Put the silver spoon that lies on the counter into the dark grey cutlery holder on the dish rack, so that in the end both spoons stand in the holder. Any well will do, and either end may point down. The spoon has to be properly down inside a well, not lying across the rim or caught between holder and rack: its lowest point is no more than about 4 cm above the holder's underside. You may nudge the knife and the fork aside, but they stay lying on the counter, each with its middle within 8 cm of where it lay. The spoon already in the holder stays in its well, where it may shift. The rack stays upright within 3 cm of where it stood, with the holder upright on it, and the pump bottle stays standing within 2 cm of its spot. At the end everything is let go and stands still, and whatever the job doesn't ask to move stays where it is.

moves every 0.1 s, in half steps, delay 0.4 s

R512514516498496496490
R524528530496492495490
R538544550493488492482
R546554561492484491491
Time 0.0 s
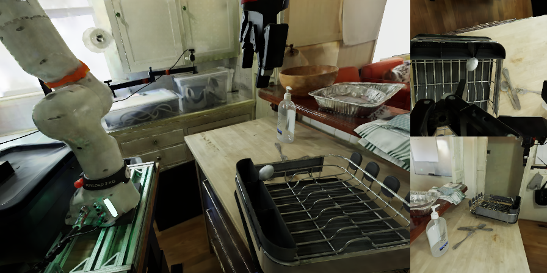C526 R519521352491597524490475596085e411448371

R548556562492484491492
R546556561492484491491
R547556559490484490491
R548556557491482488492
R548556557491482488491
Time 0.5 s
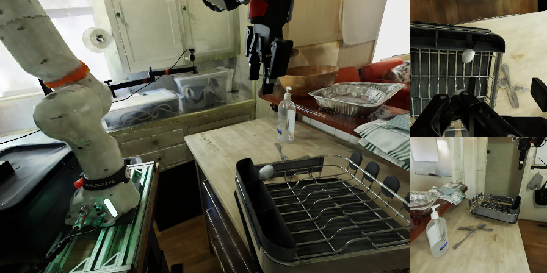C526 R524527359493598520484479596065e412448372

R548556557490482490490
R547556555490480490490
R547558555488480489488
R548560553488480489491
R548560553488482489492
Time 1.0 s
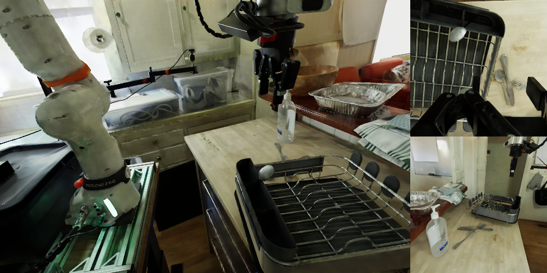C526 R534538371499599515474485595052e417448374

R547562550490482490490
R548564548490482490490
R547566547489482491490
R547568547489484491487
R545570546489484491490
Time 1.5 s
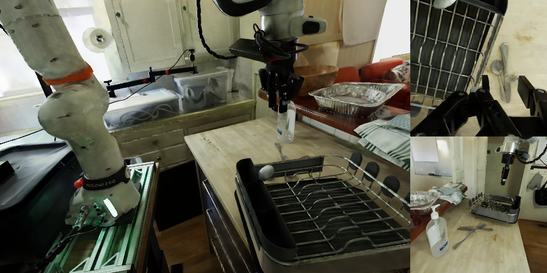C526 R543549383504599510463492593037e425448376

R545572546491486492492
R544574544491486492500
R544576544491488492500
R545576542492488493500
R545578542492490493500
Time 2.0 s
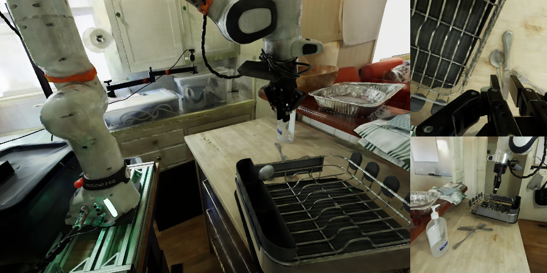C526 R551562393510599506455499589016e435450380

R546580540492492493500
R547580538494494494500
R548582537494494494500
R548584537493496496500
R546584536493496496500
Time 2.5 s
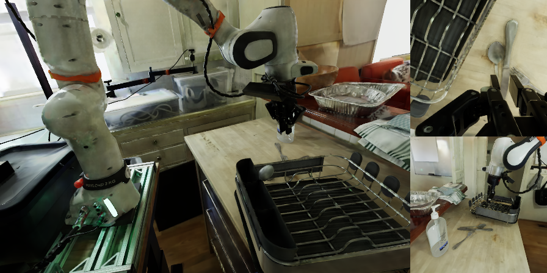C526 R556577402514599503448505585016e446454384

R546584536496496495500
R546578533496496495500
R541568528496498495500
R539554525
R533538519497498498500
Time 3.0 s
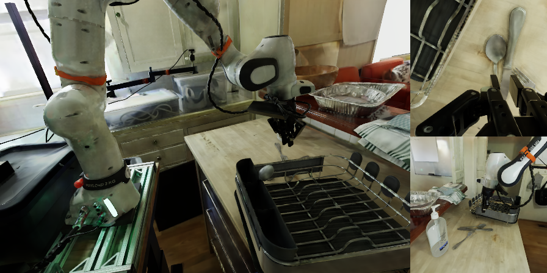C526 R562593408516599501445508583016e457461389

R530530517
R527522513
R525520512498500496500
R523518513
R521518512
